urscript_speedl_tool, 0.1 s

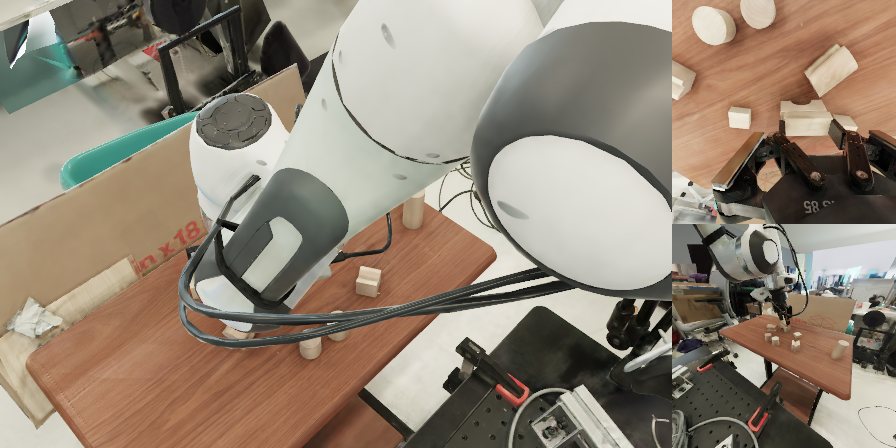R -124 688 517, -10 97 23, -93 -1 -36, 59. Camera 736, 0 75 66, 100 0 0

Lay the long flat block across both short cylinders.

speedl(in_tool([0.040, -0.032, -0.077, 0.01, 0.00, -0.02]), a=5)
rq_move(199)
